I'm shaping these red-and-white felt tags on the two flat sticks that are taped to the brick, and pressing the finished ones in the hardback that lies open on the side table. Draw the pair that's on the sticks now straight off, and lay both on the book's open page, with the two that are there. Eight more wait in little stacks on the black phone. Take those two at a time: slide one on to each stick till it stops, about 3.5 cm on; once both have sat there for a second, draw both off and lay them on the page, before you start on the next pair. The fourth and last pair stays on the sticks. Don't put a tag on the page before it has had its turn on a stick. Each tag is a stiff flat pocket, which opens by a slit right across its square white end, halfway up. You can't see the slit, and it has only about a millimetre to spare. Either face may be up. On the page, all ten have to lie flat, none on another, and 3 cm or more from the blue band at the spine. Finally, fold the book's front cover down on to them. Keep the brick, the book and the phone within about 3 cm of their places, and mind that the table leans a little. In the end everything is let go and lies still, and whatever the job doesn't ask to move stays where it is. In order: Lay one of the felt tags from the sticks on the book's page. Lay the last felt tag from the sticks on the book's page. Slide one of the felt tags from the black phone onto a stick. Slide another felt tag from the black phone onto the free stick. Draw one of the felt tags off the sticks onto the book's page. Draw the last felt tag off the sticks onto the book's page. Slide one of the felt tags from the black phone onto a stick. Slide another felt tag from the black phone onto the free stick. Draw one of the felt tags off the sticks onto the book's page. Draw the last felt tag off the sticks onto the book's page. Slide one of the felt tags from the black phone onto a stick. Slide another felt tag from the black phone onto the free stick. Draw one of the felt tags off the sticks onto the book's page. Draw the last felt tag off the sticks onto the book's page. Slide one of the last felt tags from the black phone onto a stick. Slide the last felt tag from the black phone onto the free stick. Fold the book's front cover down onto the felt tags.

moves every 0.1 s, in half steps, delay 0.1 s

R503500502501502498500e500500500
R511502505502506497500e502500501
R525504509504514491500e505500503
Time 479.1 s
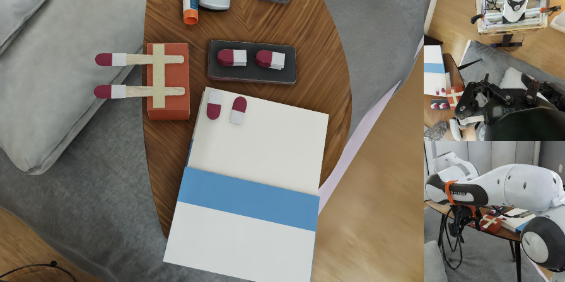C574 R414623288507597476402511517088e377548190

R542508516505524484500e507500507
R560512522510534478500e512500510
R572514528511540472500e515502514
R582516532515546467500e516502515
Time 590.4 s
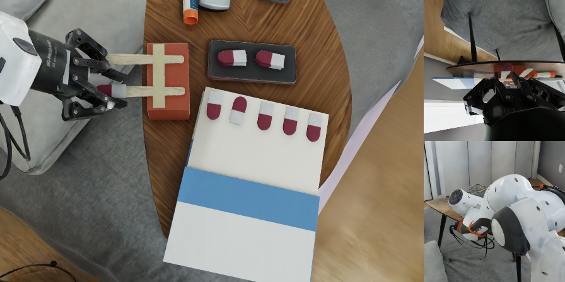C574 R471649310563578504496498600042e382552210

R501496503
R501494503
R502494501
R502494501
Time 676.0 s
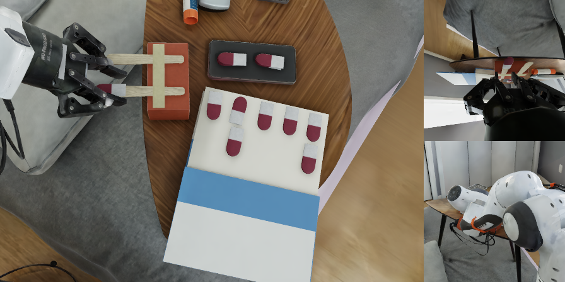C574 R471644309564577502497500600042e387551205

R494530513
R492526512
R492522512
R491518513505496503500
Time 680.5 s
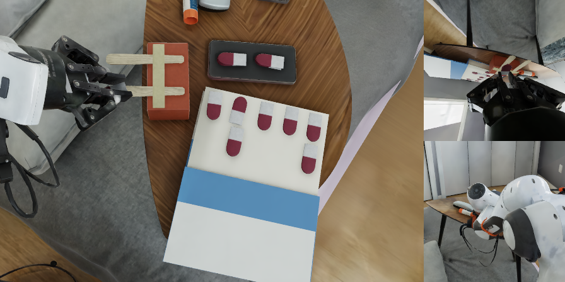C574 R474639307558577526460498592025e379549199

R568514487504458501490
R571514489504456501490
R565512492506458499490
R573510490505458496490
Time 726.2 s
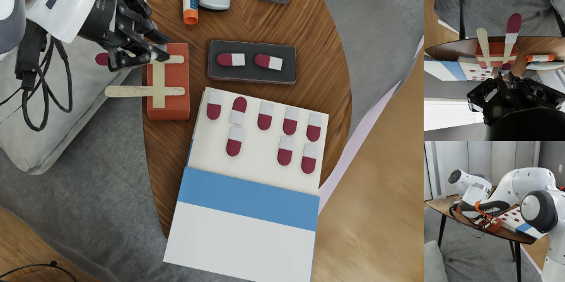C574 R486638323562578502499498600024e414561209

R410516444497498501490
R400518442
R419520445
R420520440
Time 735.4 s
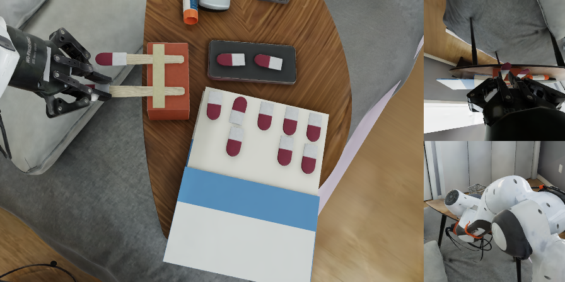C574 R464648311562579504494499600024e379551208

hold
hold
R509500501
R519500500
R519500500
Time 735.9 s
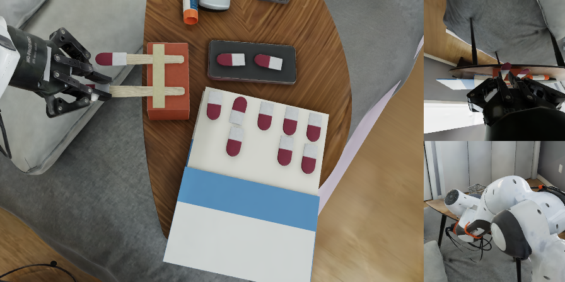C574 R465648311561579504494499600024e378551209

R524500499
R532500499
R536500500
R536500500
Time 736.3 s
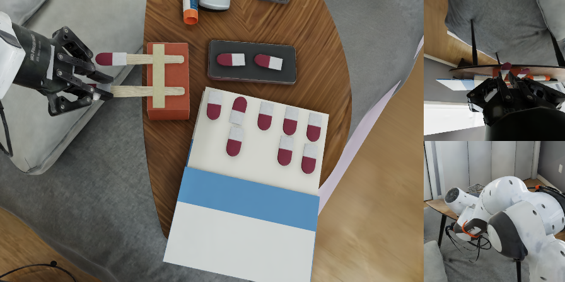C574 R465648311560580503495500600025e377552210

R540498500502498494490
R546498499503498492490
R550498500503498492490
R552498501503498492490
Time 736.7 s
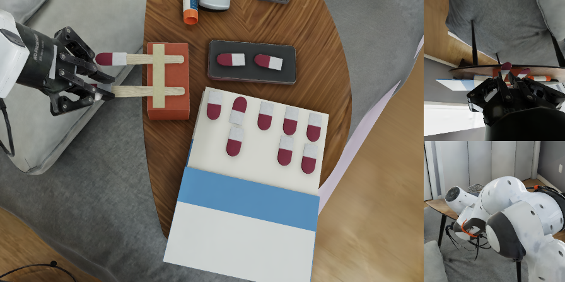C574 R466648311559581503495500600024e377552211

R545498501503498492490
R529498500500500493490
R513498502
R506496502
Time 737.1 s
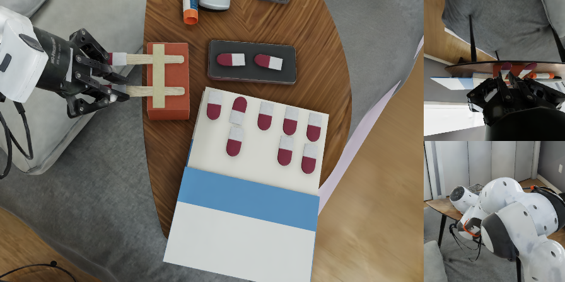C574 R471648311560580504495499600024e376553214

R506496502
R506496502
R506496502
R506496502
R506496502
R506496502
R506496502
R506496502
R506496502
R506496502501500498516
R506496502501500498516
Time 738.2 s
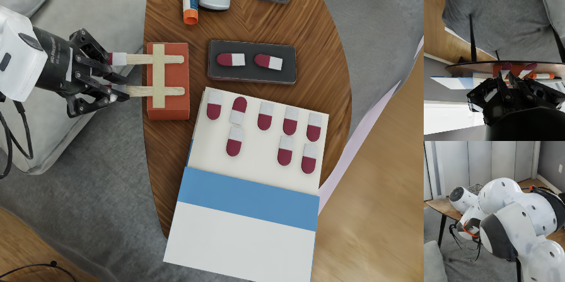C574 R471648311561579504494500600025e375553214

R506496502501500498516
R504496501501500498508
hold
hold
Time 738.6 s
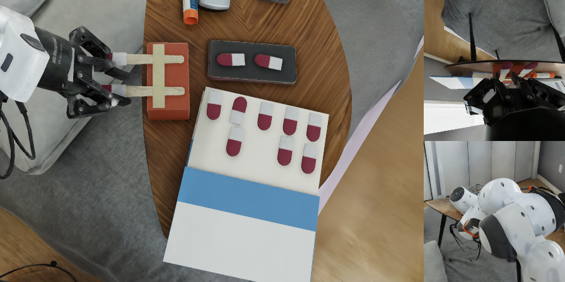C574 R472648311561579504494499600040e375553214

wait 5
R500482500
R500466500
R499456516
R495452530498502499500
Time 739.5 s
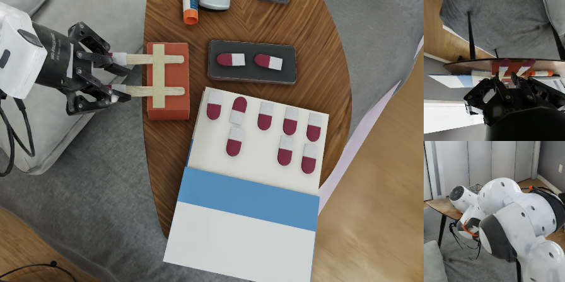C574 R472645312562578505494498600040e375553214

R493466541
R490482541
R493496536493504500500
R499502528492504497500
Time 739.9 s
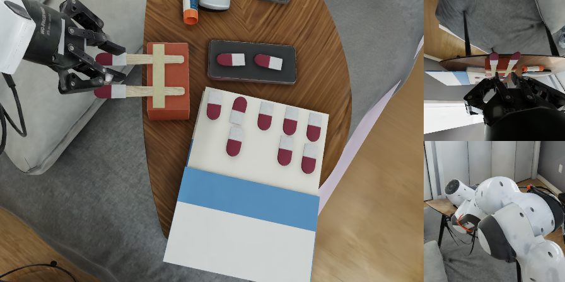C574 R471640319562578507494496600040e374554216

R501506520492504497500
R504506512491504499500
R503506509493504500500
R503504509493504500500
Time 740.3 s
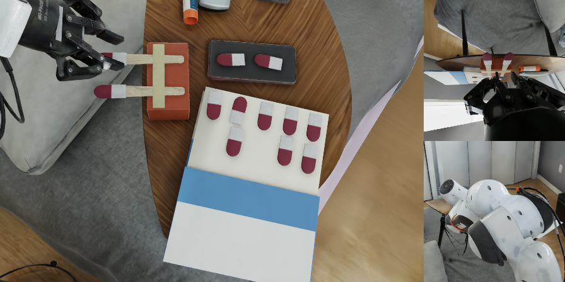C574 R470640323563577506494496600040e371556221

R501504513494504501500
R498506513494502501500
R499506509494502501500
R501508503492502502500
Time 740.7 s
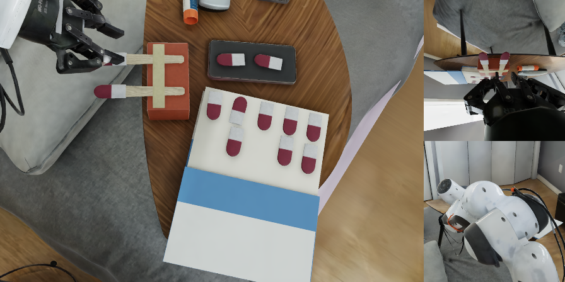C574 R470639325564577506495496600040e370557223

R502508497493502503500
R503508495493502503500
R502508494493502503500
R501508496493502503500
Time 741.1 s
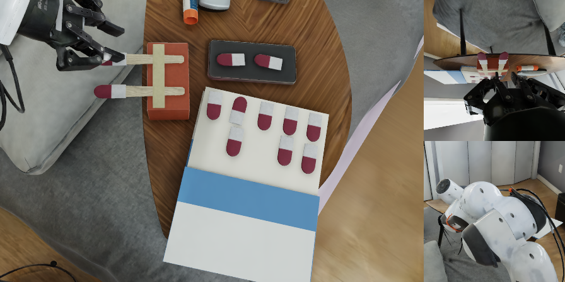C574 R470639326564577506495497600040e370557224

R499506497
R501504498
hold
hold
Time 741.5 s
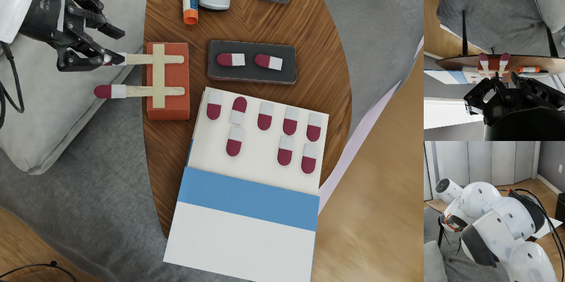C574 R470640325563578503496499600040e370558225

hold
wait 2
R498512499
R497522501
R497530501
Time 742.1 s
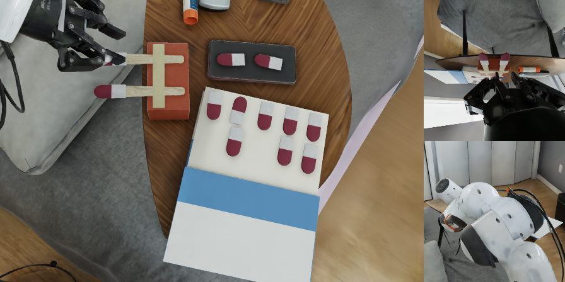C574 R470641325563577503496500600040e369558226

R497532501
R498532499
R499532502
R499530502
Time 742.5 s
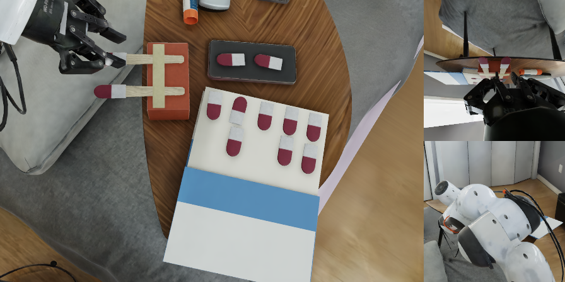C574 R470644325563578501496502600040e369559227

R499530502506500502500
R499528502507500500500
R499522502507498500500
R498518503507498500500
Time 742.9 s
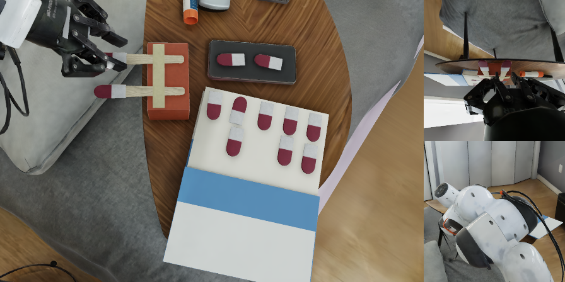C574 R470646325563578500497502600040e368560229

R498514503507500500500
R498512503507500500500
R498512503507500500500
R498512503507500500500
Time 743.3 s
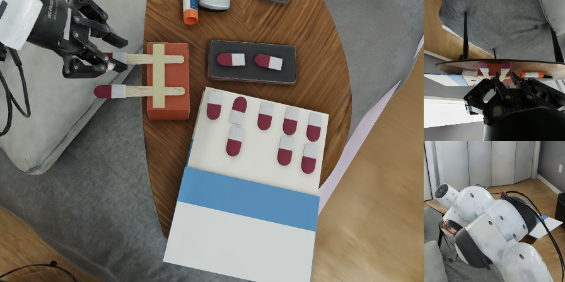C574 R470647325563577501496502600040e368560229

R497510501
R498506499
hold
hold
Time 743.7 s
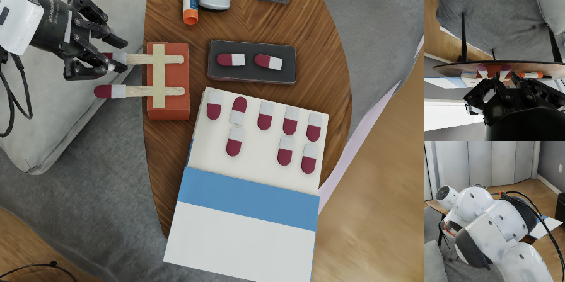C574 R470648326563578503496499600040e368560229

hold
R501496498
R501496498
R501496498
R501496498
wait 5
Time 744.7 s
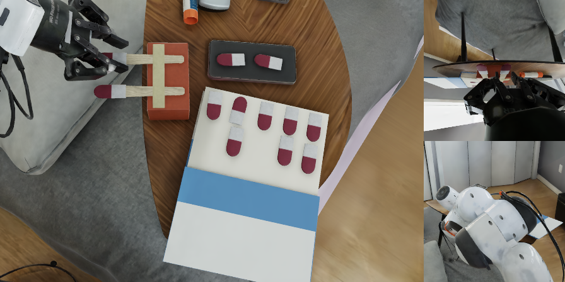C574 R470648326563577503496499600040e368560229

hold
hold
hold
R498500499499500502460
R498500499499500502460
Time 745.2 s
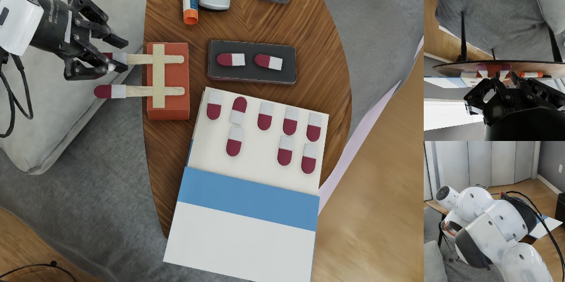C574 R470648326564577503496499600038e368560229

R498500499499500502464
R498500499499500502474
R498502499499500502476
R499502497499500502476
